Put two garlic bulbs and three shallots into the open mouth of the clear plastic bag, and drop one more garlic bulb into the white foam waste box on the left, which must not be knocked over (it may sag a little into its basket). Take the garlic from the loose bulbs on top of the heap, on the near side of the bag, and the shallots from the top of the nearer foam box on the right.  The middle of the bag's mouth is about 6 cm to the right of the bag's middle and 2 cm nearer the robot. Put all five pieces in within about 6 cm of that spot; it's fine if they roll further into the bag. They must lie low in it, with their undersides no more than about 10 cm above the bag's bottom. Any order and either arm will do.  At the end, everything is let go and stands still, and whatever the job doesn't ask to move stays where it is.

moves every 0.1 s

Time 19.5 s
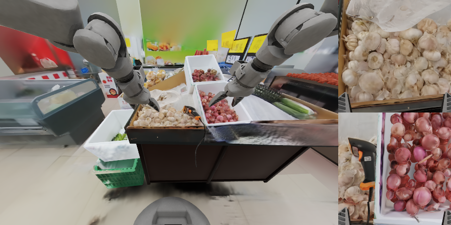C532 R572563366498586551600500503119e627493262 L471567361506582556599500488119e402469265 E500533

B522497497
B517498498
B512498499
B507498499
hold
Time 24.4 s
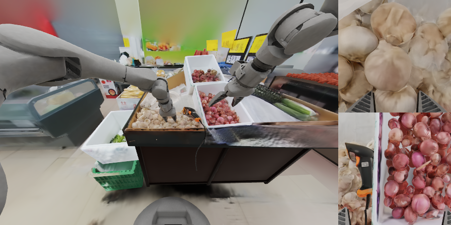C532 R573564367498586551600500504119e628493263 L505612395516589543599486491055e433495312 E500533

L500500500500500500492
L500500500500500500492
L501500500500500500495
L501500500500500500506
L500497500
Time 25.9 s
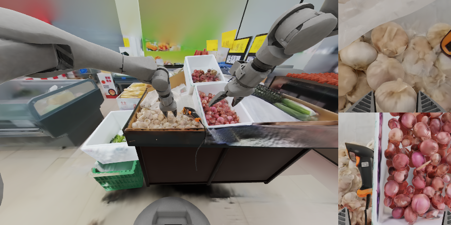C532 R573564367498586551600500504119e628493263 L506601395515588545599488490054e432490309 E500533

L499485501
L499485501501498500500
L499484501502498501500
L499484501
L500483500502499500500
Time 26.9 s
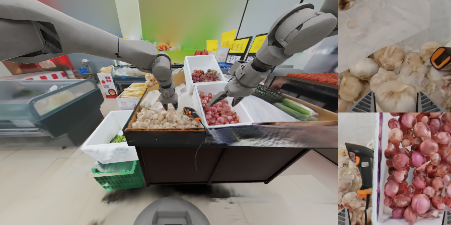C532 R573564367498586551600500504119e628493263 L506586395512586550599491492054e433481304 E500533

L498485500
L499483500502499500500
L499483500
L499483500502499501500e504488492
L499485501e506488492
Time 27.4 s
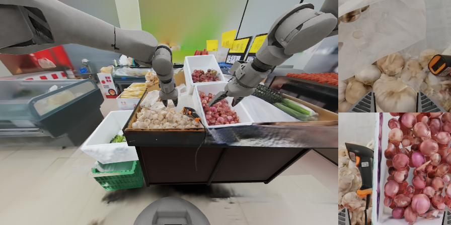C532 R573564367498586551600500504119e628493263 L505578395511584553599492492054e433478301 E500533

L500491501
L500497501
hold
hold
hold
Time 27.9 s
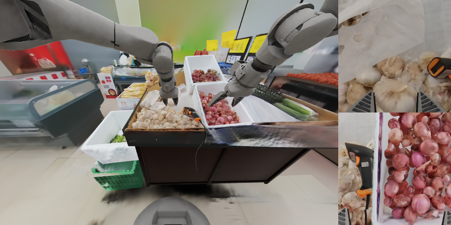C532 R573564367498586551600500504119e628493263 L506577395511584554599492492054e434476300 E500533

hold
L488501517503498501500e500502502
L462501554510495503500e501506506
L440498580516494506500e501509508
L448496565514495505500e501508507
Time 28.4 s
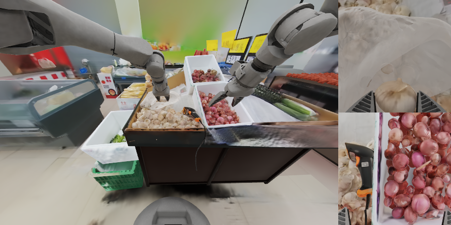C532 R573564367498586551600500504119e628493263 L489577416502576565600499498054e434479302 E500533

L477496529507498502500e500504503
L496497508
L500498503
L500498503
L500498503
hold
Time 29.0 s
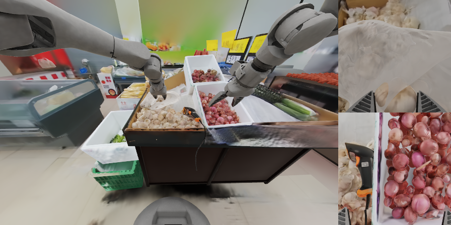C532 R573564367498586551600500504119e628493263 L485577421501573568600500499054e434479303 E500533

hold
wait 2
L500504504
L500509508
L500512509
L500514509
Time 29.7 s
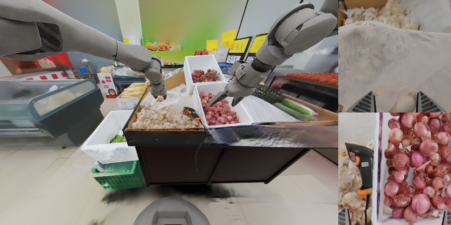C532 R573564367498586551600500504119e628493263 L486579424501573569600500498054e436482305 E500533

L499512507
L499511507
L499512508
L498514508
L498515508
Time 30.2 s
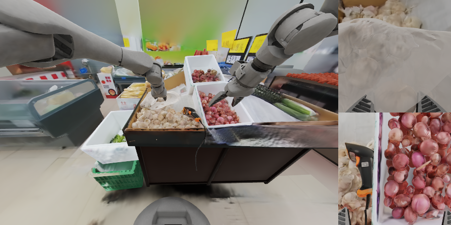C532 R573564367498586551600500504119e628493263 L485584429501572569600499499054e438485308 E500533

L499512506
L499513502
L499514499
L499510499499500500515
L500505499499500500515
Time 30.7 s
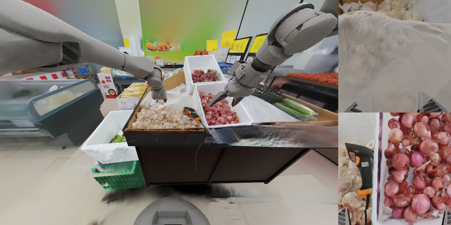C532 R573564367498586551600500504119e628493263 L485588430501573569600499499063e439488309 E500533

L499503499500500501509
L499503498
L499503498
L498502499
L498497495
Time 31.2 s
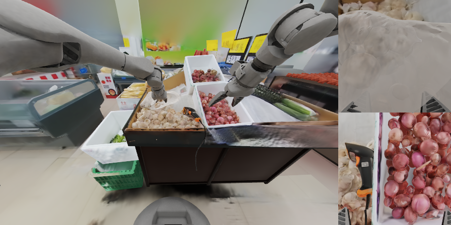C532 R573564367498586551600500504119e628493263 L485588430501573569600500499067e439487309 E500533

L499492492
L500488491
L500487491
L500487491
L501486492499500499509
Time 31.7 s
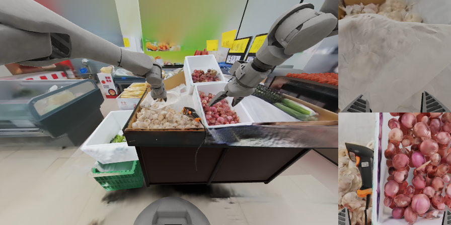C532 R573564367498586551600500504119e628493263 L485584426500573569600501498067e437484307 E500533

L501485493499500499509
L500485493500500499505
L500485492
L501485492
L501485492
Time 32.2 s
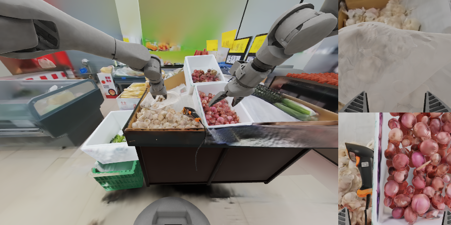C532 R573564367498586551600500504119e628493263 L485577423501573569600500498075e435480303 E500533

L501486492
L501489494
L501489494
L501488492
L501486492
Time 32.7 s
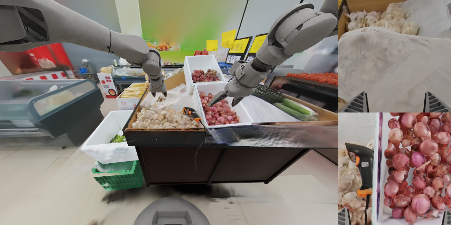C532 R573564367498586551600500504119e628493263 L485571420501573569600500498075e433477300 E500533

L501485492
L501485492
L501485492
L501486491
L501490493
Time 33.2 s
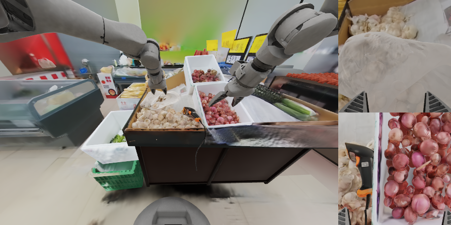C532 R573564367498586551600500504119e628493263 L485565417501573569600500499075e432474297 E500533

L501489494
L501488493
L502486492
L501486491e502490490
L501485491e502490490
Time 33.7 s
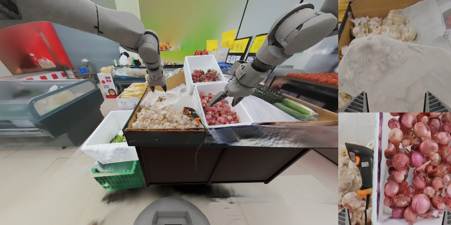C532 R573564367498586551600500504119e628493263 L485559414501573568600500499075e431471294 E500533

L502485492
L502486492
L502490494
L501495496
L501499497
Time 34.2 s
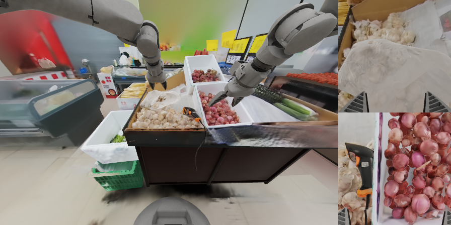C532 R573564367498586551600500504119e628493263 L485554411501573569600500499075e431469291 E500533

L501499497
L501500498
L501500498
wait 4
L499504502499501501500e501501502
L494515507498505502500e500506506
L486531511495510503500e497511512
L472549509491512504500e496517516
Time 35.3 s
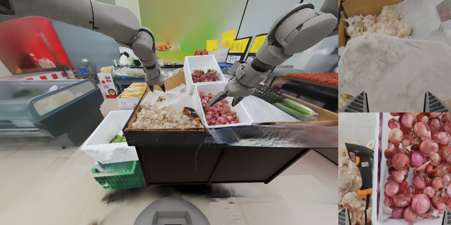C532 R573564367498586551600500504119e628493263 L483559413505575566600502491075e431470293 E500533

L458561500487511505500e495520519
L448567488483509506500e495522519
L445564479482507506500e496521517
L449554475484504505500e496517513
L466534481490502503500e497511508
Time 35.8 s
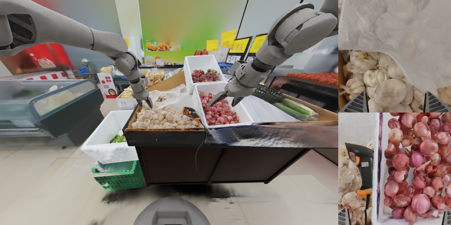C532 R573564367498586551600500504119e628493263 L459590406506591541596506474075e428480301 E500533

L485515492496500501500e498505503
L495505499
L497502501
L497502501
L497502501
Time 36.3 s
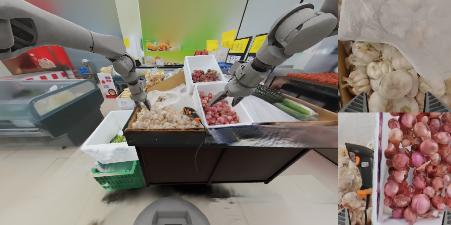C532 R573564367498586551600500504119e628493263 L457592405505592539596506474075e428481301 E500533

L498502500
hold
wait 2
L501506502
L502511505
L502513507
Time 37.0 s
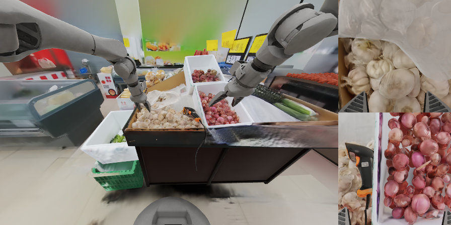C532 R573564367498586551600500504119e628493263 L456595405505592539596506474075e428482303 E500533

L503510506
L503510506
L502511507
L502512508
L503509506
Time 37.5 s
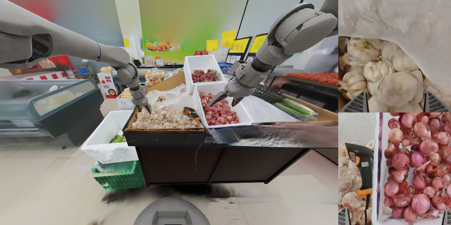C532 R573564367498586551600500504119e628493263 L456601407505592539596506474075e430486306 E500533

L503508506
L502509507
L502509506
L503507505
L503505505
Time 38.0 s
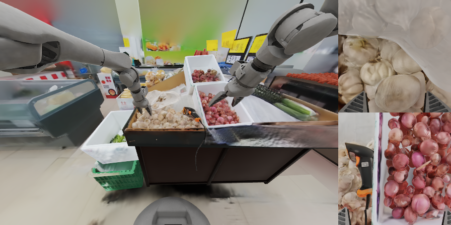C532 R573564367498586551600500504119e628493263 L457606409505592539596506474075e431488308 E500533

L502504505
L502501504501501500495
L502499503501501500495
L503498502500500499492
L503498502500500499492
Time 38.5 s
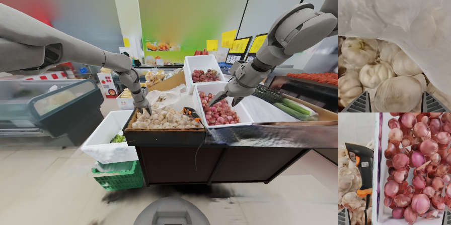C532 R573564367498586551600500504119e628493263 L457607410505592539596506474068e431489308 E500533

L502499501500500500492
L501500500500500500492
L500500500500500500492
L499500500500500500492
L500500500500500500495
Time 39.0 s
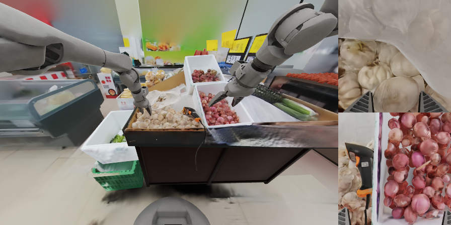C532 R573564367498586551600500504119e628493263 L457606410506592539596505473060e431489308 E500533

L500500500500500500495
L500497500500500500506
L500494500
L500489498
L501485498
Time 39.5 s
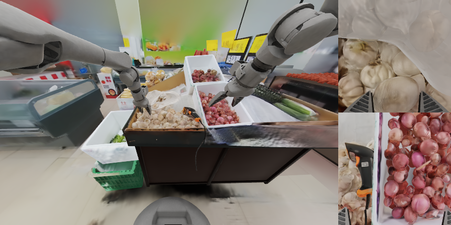C532 R573564367498586551600500504119e628493263 L457605410505592539596506473060e431488308 E500533

L502486498
L502487497502499499500
L502485496503498499500
L502483497504497498500
L501483497504497498500
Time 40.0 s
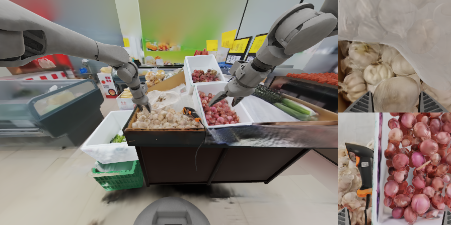C532 R573564367498586551600500504119e628493263 L457598407505591542597506476060e427484303 E500533

L500483497504497498500
L500484498503497498500
L500484497503497498500
L501484497504498499500
L501484497504498498500
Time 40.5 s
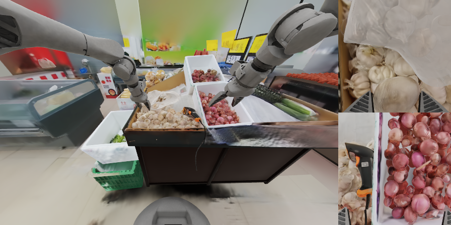C532 R573564367498586551600500504119e628493263 L457592406504588547598506480060e423480298 E500533

L501484497504497498500
L500484497504496498500
L501484497504497498500
L500490499
L501495500
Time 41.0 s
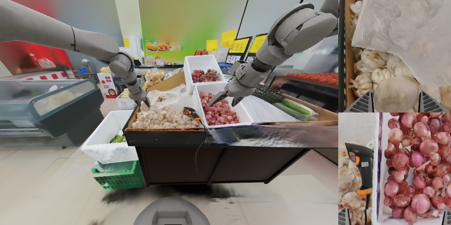C532 R573564367498586551600500504119e628493263 L457585404504585552599505484060e419477293 E500533

hold
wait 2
L507494513502498500500e508500506
L528481539508495500500e527502518
L557470561513493499500e547506530
L579472561514491497500e559512534
